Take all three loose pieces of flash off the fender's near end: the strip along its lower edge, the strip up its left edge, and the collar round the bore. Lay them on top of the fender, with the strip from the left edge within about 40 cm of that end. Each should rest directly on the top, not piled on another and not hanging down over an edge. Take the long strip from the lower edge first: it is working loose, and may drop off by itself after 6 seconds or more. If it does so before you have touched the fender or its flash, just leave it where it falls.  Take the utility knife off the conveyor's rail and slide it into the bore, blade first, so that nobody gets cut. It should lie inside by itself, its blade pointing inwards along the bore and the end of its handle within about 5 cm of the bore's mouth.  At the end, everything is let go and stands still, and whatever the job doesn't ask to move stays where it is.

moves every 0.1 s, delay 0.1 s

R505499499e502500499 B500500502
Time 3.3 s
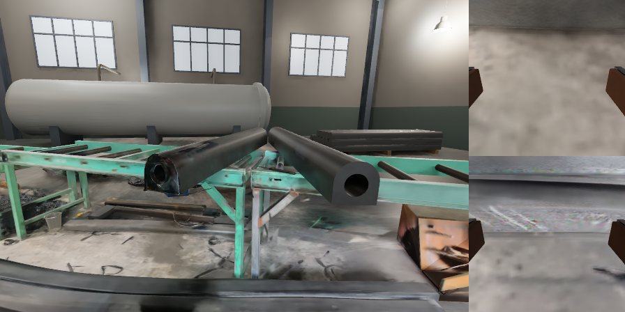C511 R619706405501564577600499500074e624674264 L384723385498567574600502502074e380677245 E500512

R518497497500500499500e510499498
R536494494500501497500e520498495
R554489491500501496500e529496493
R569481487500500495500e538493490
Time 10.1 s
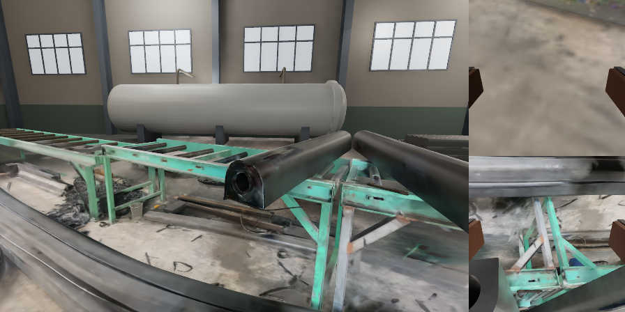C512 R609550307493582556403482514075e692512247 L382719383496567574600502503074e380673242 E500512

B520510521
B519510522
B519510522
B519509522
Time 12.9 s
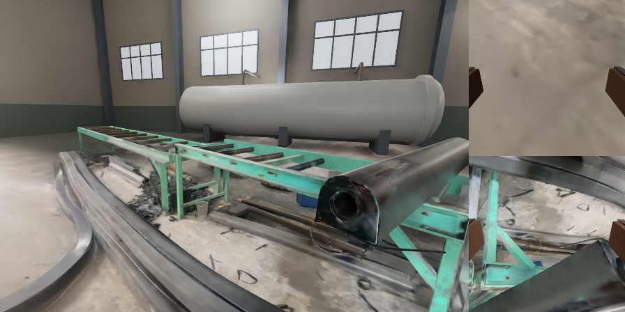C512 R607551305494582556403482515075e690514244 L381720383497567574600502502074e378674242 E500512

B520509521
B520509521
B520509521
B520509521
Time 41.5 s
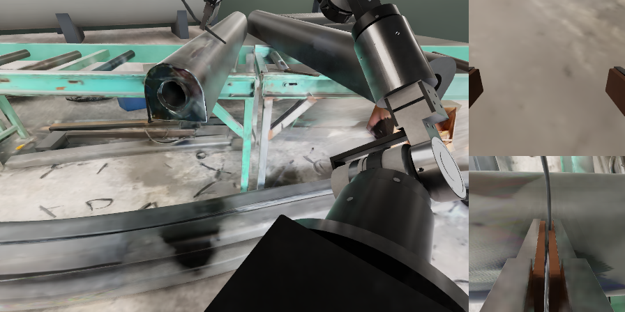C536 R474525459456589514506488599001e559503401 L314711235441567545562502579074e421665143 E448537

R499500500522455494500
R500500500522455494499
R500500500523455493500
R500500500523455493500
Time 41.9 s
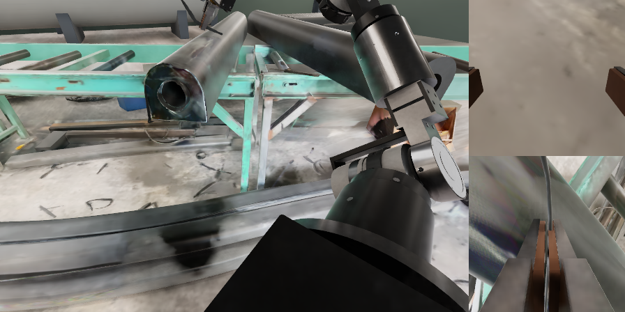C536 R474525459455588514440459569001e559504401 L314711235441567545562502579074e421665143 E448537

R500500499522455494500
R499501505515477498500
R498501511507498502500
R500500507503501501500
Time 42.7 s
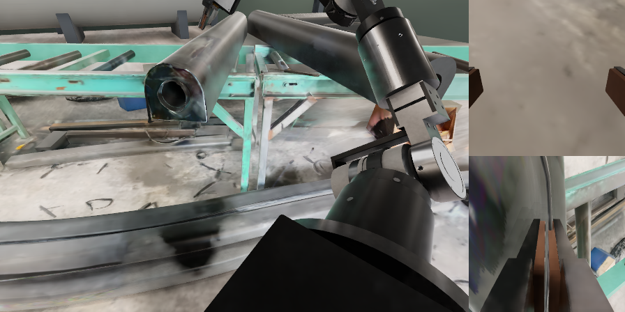C536 R473525464452585521418448522001e563505403 L314711235441567545562502579074e421665143 E448537

R499500508503501502500
R500500507503501501500
R499500505502501501500
R499501505502501502500
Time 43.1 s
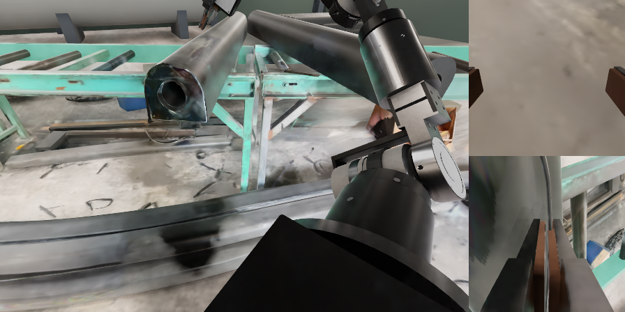C536 R472525467450583526419445521001e566506403 L314711235441567545562502579074e421665143 E448537

R499501505
R500500504502501501500
R499500504
R500500504501501501500
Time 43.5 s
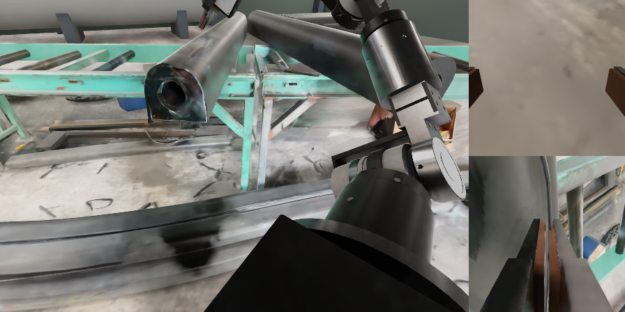C536 R472526469449581529421443520001e568507404 L314711235441567545562502579074e421665143 E448537

R499500504
R500501503501501501500
R500501502
R500500502501500500500
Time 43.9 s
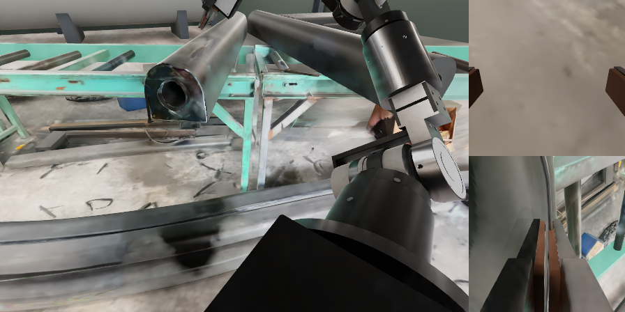C536 R471526470448580530422441521001e569507404 L314711235441567545562502579074e421665143 E448537

R500500502502500500500
R500500502
R500500503501501501500
R499500503
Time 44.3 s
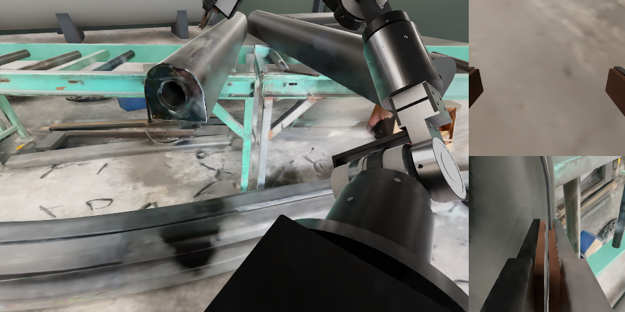C536 R471526471448579532422441520001e569507404 L314711235441567545562502579074e421665143 E448537

R500500502
R500500502501500501500
R500500502
R500500502
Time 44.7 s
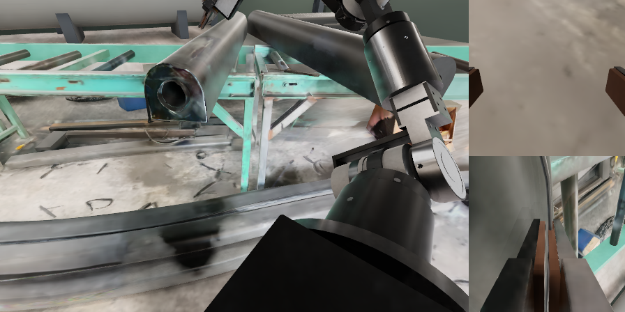C536 R471526472447578534423439519001e570508405 L314711235441567545562502579074e421665143 E448537

R499500503501501501500
R499501502
hold
hold
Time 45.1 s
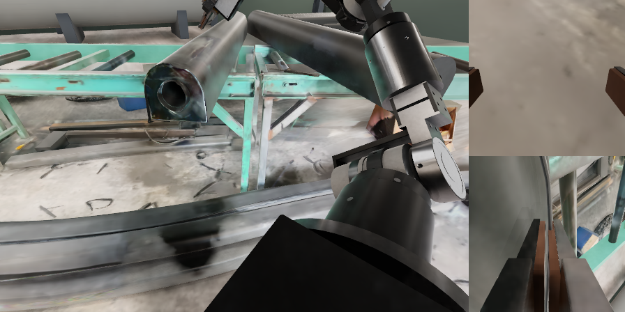C536 R471526473447577535424438519001e571508405 L314711235441567545562502579074e421665143 E448537

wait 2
R500501500
R500503500
R499505500
R499505500
R500503500500500499518
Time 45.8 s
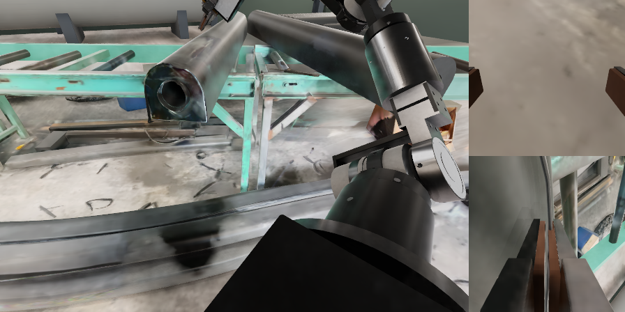C536 R471527473447577535424438519001e571508405 L314711235441567545562502579074e421665143 E448537

R500501500500500500518
R499500499500499500507
hold
hold
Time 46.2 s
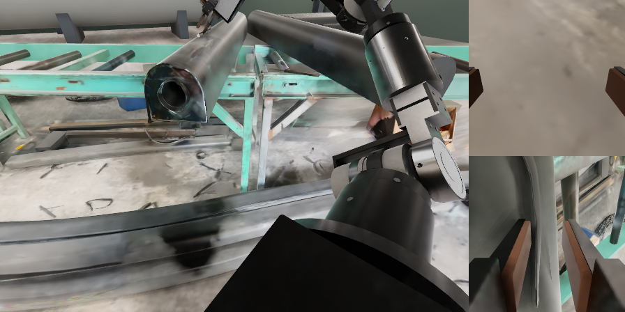C536 R471528473447577534423439519018e572509405 L314711235441567545562502579074e421665143 E448537

hold
R503497499
R505493497
R505490496
R505490497
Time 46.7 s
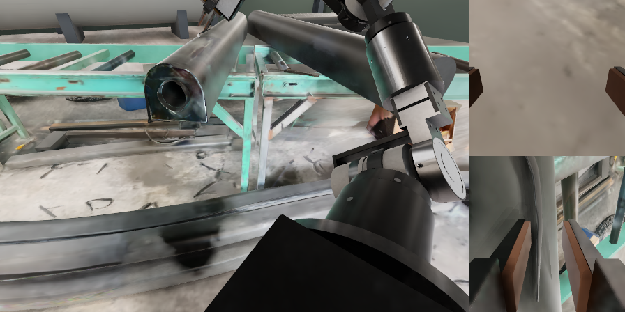C536 R472526472447578534423439519018e572508405 L314711235441567545562502579074e421665143 E448537

R504489498501500500505
R503489498500500500505
R502489498
R500488499
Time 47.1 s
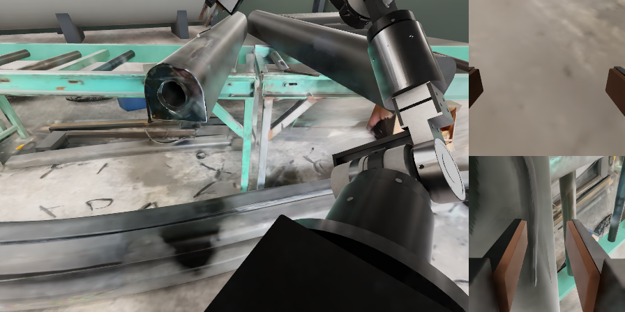C536 R474522471447578534423439519023e572506403 L314711235441567545562502579074e421665143 E448537

R499493500
R499498500
hold
hold
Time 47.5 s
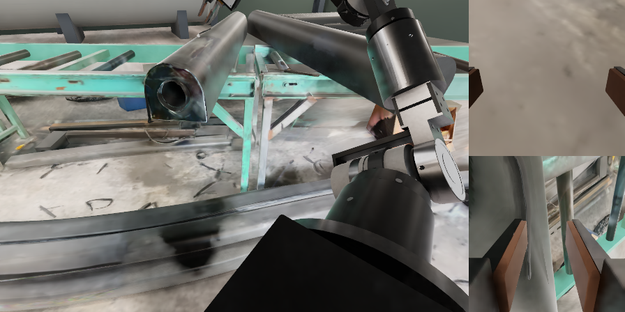C536 R474519471447577534423439519023e569504402 L314711235441567545562502579074e421665144 E448537

R494499491501499499500e498497498
R477499466502498494500e486489492
R457499436503497488500e468479482
R445502409506496484500e454471471
R445508390511496480500e447468461
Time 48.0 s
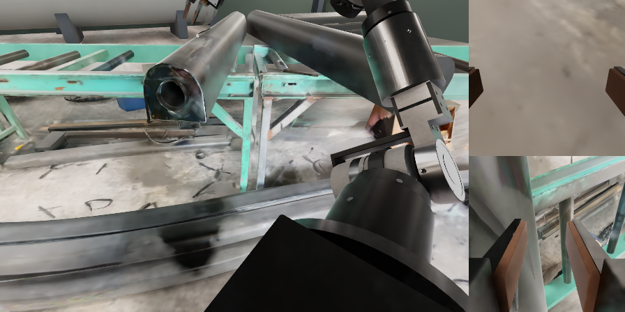C536 R461520451456583536415449515023e560499396 L314711235441567545562502579074e421665143 E448537

R453514382515497478500e441468450
R464520381520499479500e440471441
R477524388524500481500e443476434
R489524400526500485500e449482432
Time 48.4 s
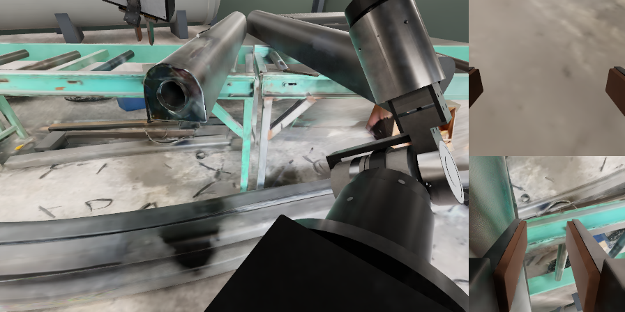C536 R443527402482581556403475505023e537487375 L314711235441567545562502579074e421665143 E448537

R497522416527500489500e456489435
R501518434524500493500e464495443
R503513453519499496500e475499455
R502507473512499498500e486500473
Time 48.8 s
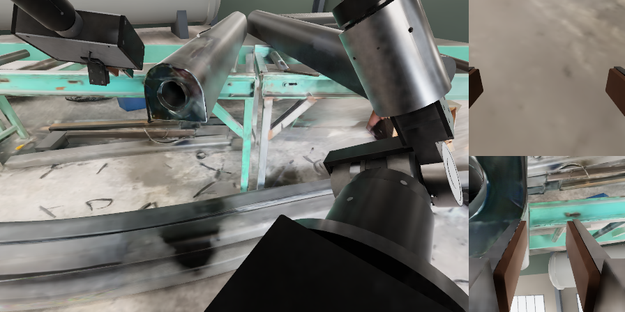C536 R442536370493558581401489499023e519482351 L314711235441567545562502579074e421665143 E448537

R501503490504500499500e495500490
R500501498
hold
hold
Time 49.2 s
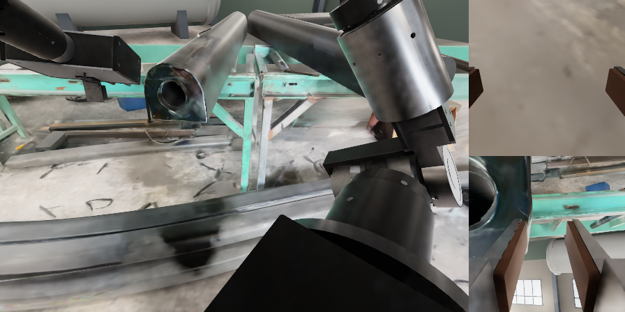C536 R442537365494553585400491498023e516483345 L314711235441567545562502579074e421665143 E448537

hold
R507506503503502499500e497502501
R526522510511507495500e488509503
R546533516521511491500e476518505
R555531516528510491500e470524506
R551521512530505494500e471525506
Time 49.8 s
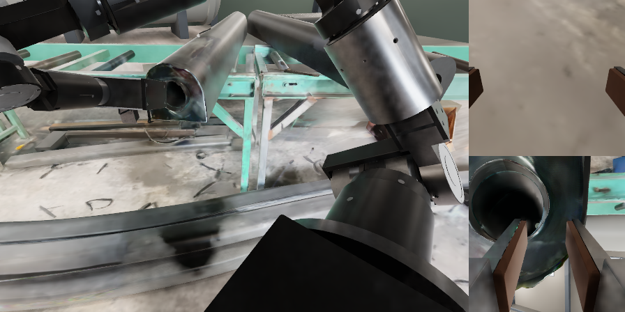C536 R457546370509531595400498509023e510487347 L314711235441567545562502579074e421665143 E448537

R539511507526500496500e476523504
R522505502516498498500e485515503
R508502500506498499500e494506501
hold
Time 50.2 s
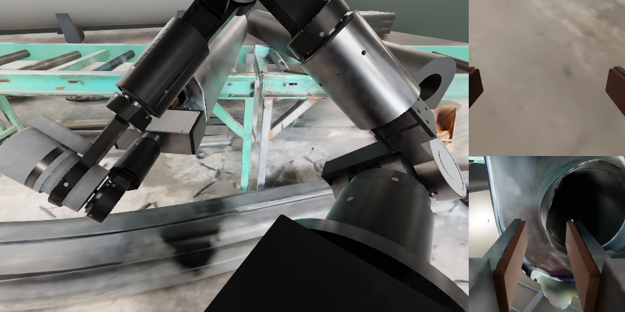C536 R471550372511500599401500511023e501495348 L314711235441567545562502579074e421665143 E448537

hold
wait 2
R501500505
R501501509
R501501510
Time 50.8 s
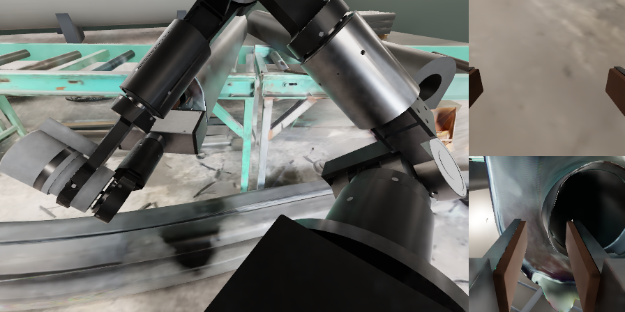C536 R471551374510500599401500510023e501495349 L314711235441567545562502579074e421665143 E448537

R502501510e501507517
R502500509500500500494e500508519
R501502508499500500494
R501501508499500500494
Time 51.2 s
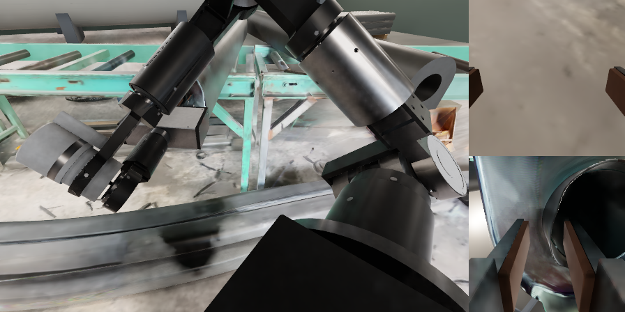C536 R472551378510500599401500510019e502497355 L314711235441567545562502579074e421665143 E448537

R501500508
R501500504500500499484
R500500501500500499485
hold
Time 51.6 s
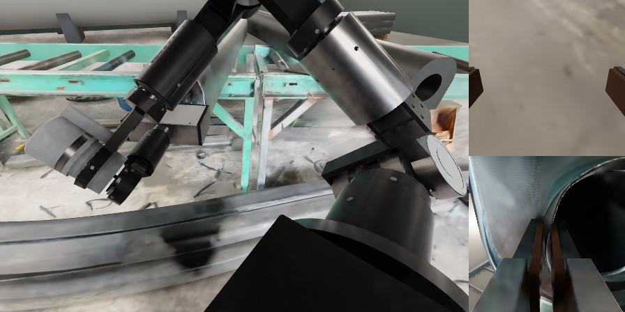C536 R472551380510500600400500510003e503497357 L314711235441567545562502579074e421665143 E448537

hold
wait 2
R500497495
R499493490
R499491489e498500496
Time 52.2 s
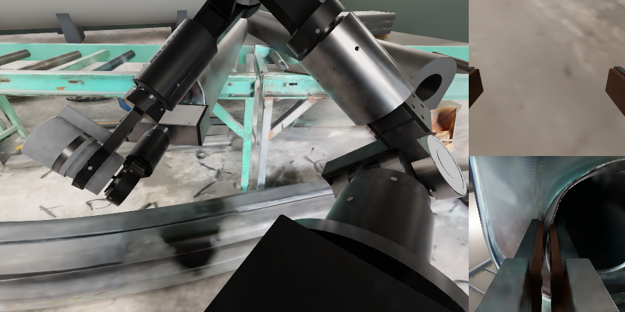C536 R472550379510500599401500510003e503497356 L314711235441567545562502579074e421665143 E448537

R499492489e498501497
R498493489
R498492488
R499495493
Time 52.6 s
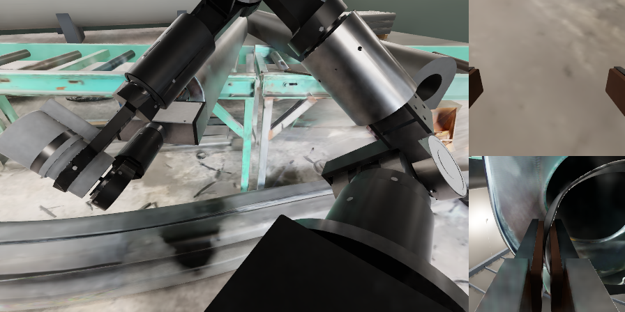C536 R472546374510500599401500510003e503496354 L314711235441567545562502579074e421665143 E448537

R500499498
hold
hold
R499497498499501500498e502496496
R496490492494503498498e510485485
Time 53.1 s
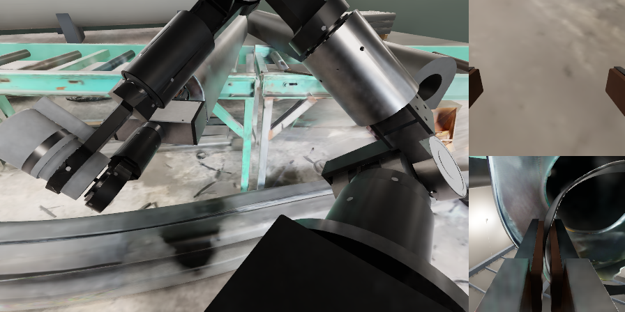C536 R471545373510501599401500510003e504494351 L314711235441567545562502579074e421665143 E448537

R492481483489504496498e520473472
R489474473485502497498e529466460
R485470463481499499498e536464453
R481467456480495501498e538468451
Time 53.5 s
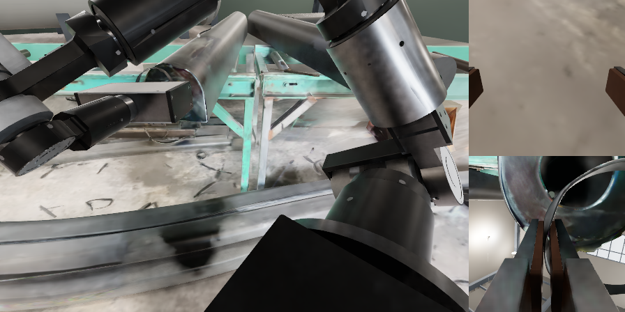C536 R467538364514520597401508513003e512484339 L314711235441567545562502579074e421665143 E448537

R480467454483492503498e536475454
R483472459487491503498e529483462
R490481473492494502498e519491476
R497492489497498501498e507497491
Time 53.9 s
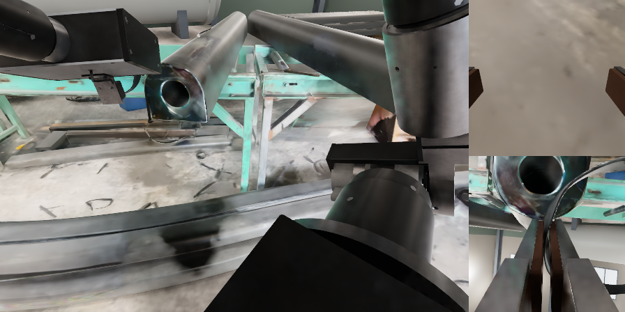C536 R459526346503542591400507500003e525474323 L314711235441567545562502579074e421665143 E448537

R499499498
hold
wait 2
R499498504498500500498e501499506
R498494515491501500498e502499523
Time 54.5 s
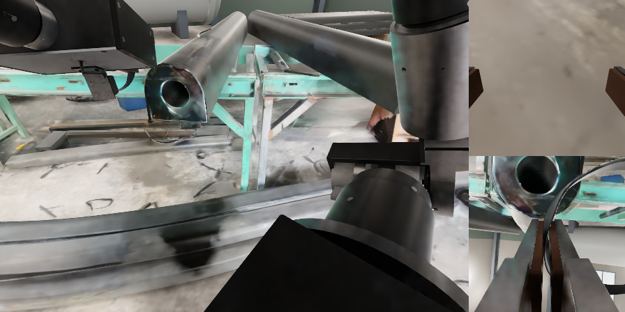C536 R459525345502544590400506499003e527474323 L314711235441567545562502579074e421665143 E448537

R496490532481502499498e504500546
R497488550473504499498e507505565
R501490568468505501498e510511579
R507495583465505502498e515519586
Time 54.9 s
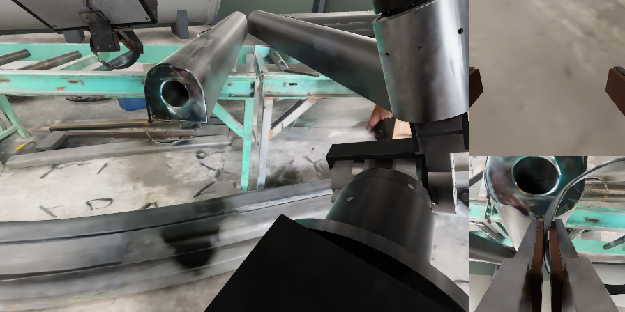C536 R458520361505570572400507501003e529476343 L314711235441567545562502579074e421665143 E448537

R516504594464505503498e519528586
R524514598466506505498e523534582
R531522594469506506498e525537571
R534526582474505506498e525535557
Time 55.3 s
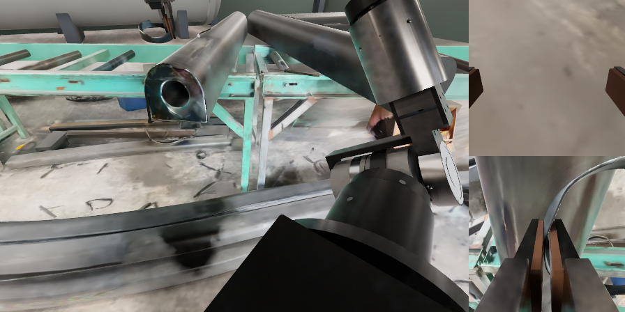C536 R466523401504596528400502505003e537487376 L314711235441567545562502579074e421665143 E448537

R531524562482505505498e521529541
R520516536490504504498e514518524
R508507513496501502498e506507509
R501501502
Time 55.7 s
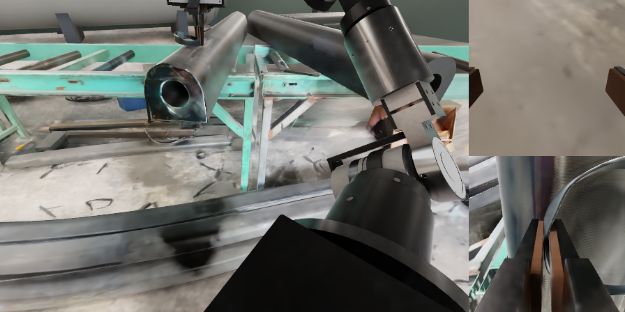C536 R476530422498600505401497511003e545497392 L314711235441567545562502579074e421665143 E448537

R500500500
hold
hold
hold
R500500500500500500516
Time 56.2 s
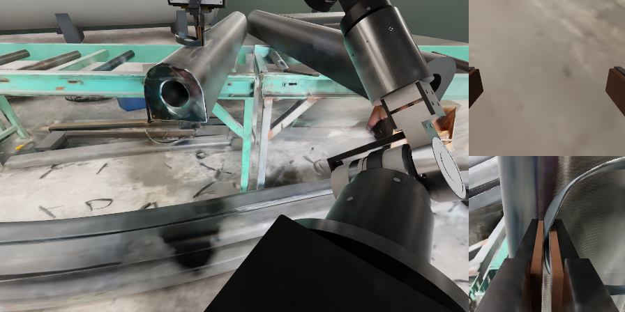C536 R477531423498600505401497510003e545497393 L314711235441567545562502579074e421665143 E448537

R500500500500500500516
R500500500500500500507
hold
hold
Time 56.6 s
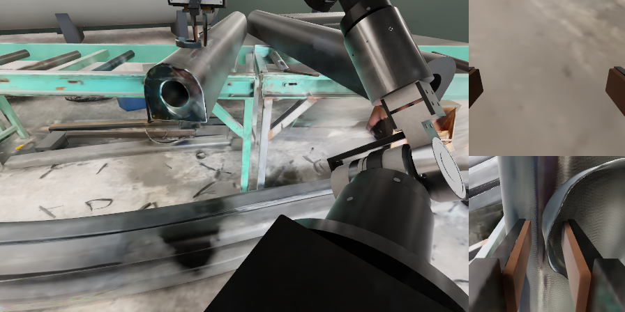C536 R477531423498600505401497510018e545497392 L314711235441567545562502579074e421665143 E448537

hold
R500494500
R500488500501500500500
R500486500504500499505
R500487500506500499505
R500486500508500499500
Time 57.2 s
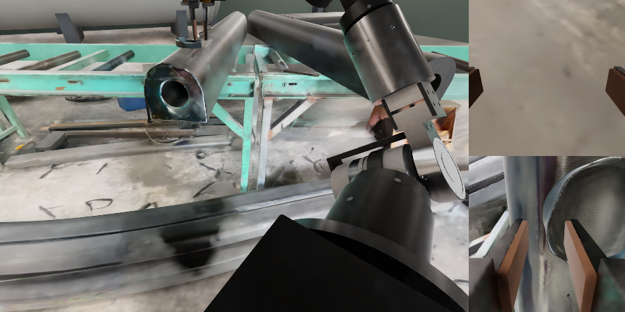C536 R477526423499600509401498510022e543495389 L314711235441567545562502579074e421665143 E448537

R500486500510500499500
R500492500506500500500
R500497500
hold
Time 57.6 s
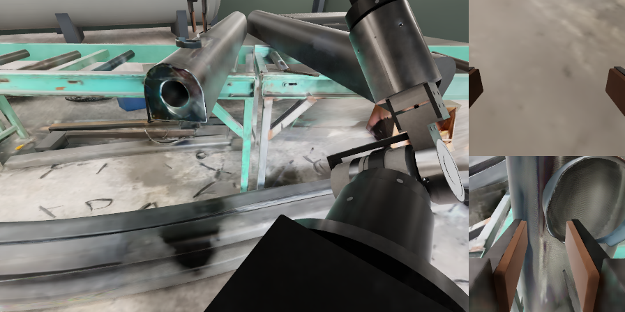C536 R477522423499598518401497510022e544491386 L314711235441567545562502579074e421665143 E448537

hold
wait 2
R494498491503500498500e495497495
R479494469510500495500e480492481
R461489441518500492500e463486463
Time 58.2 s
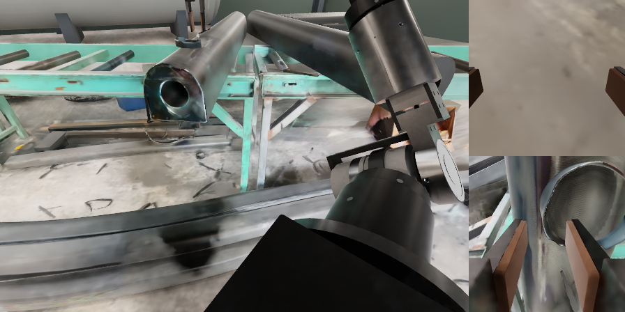C536 R474521419502597523401499510022e541490383 L314711235441567545562502579074e421665143 E448537

R450487418526499491500e449485445
R447489403532497493500e446488433
R451493398534495498500e449493429
R459498403531494502500e457499432
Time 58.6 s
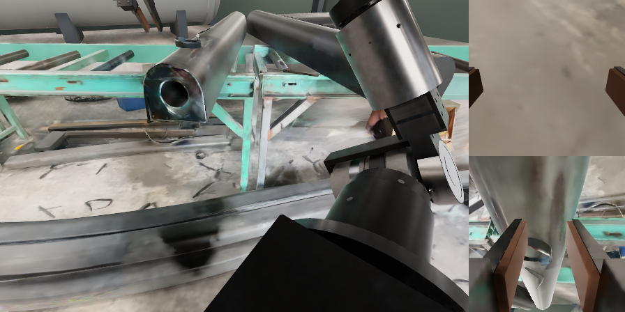C536 R454516384511580560401505511022e522485361 L314711235441567545561502579074e421665143 E448537

R470501419525494504500e468503442
R483502449515495503500e481503463
R494502480505498501500e493501486
R499501496
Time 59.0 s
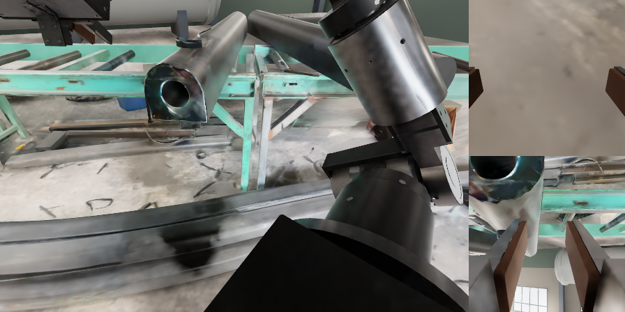C536 R443517357503559581400499504023e510486341 L314711235441567545562502579074e421665143 E448537

hold
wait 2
R500511509504502499500e494506504
R500538528515508496500e478522515
R501567544526511494500e460543524
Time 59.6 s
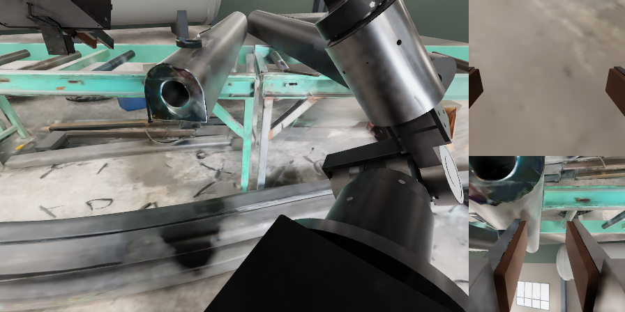C536 R443521360507553585400500508023e506489343 L314711235441567545562502579074e421665143 E448537

R501583545532507494500e453558529
R502584535533500495500e455565526
R503572520527494496500e464559520
R503547508515493498500e479539512
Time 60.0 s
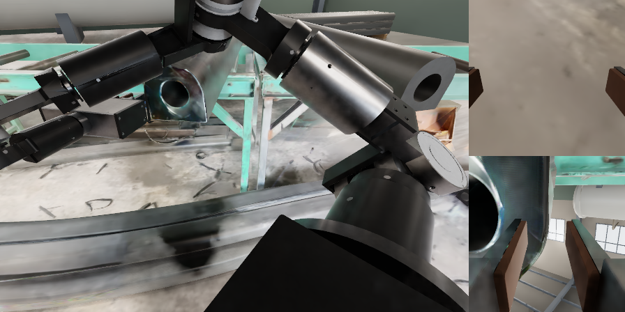C536 R444553376515509598401500515023e490510353 L314711235441567545562502579074e421665143 E448537

R501520502505496499500e493516505
R500504500
hold
hold
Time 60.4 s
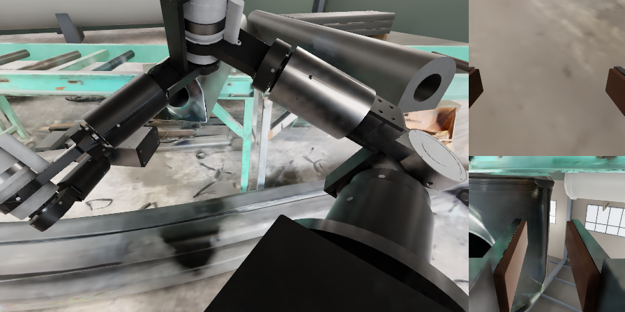C536 R445561377510500599401500510023e486519356 L314711235441567545562502579074e421665143 E448537

hold
R500503505
R500505510
R501505511500500500495
R501503510500500500495
R501502509500500500494
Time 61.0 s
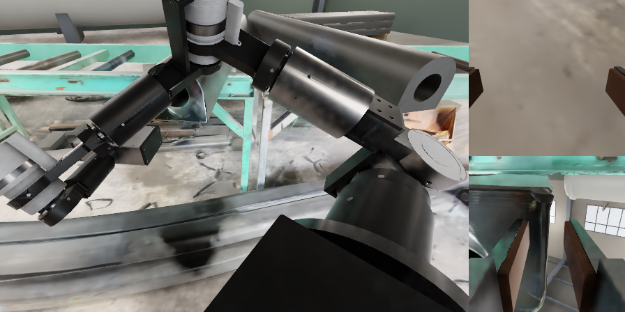C536 R445563381510500600400500510020e486519358 L314711235441567545562502579074e421665143 E448537

R501501509500501500495e502507512
R501501506500501500483e501507510
R501502502500500500485
hold
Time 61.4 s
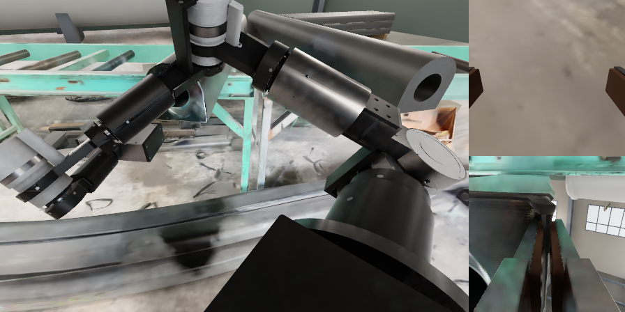C536 R445563384511500599401500511003e487521361 L314711235441567545562502579074e421665143 E448537

hold
hold
R499497495
R499493490
R499491489
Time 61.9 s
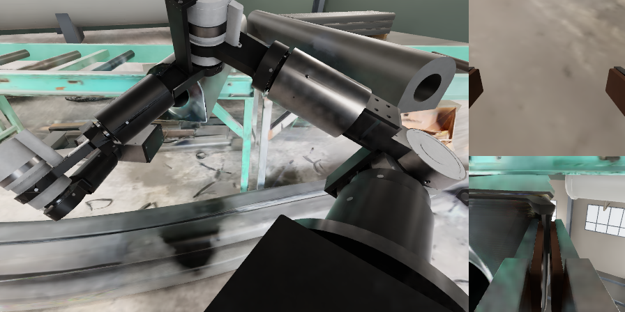C536 R445563382511500599401500511003e487520360 L314711235441567545562502579074e421665143 E448537

R498491489
R498491488
R499492488
R500495494
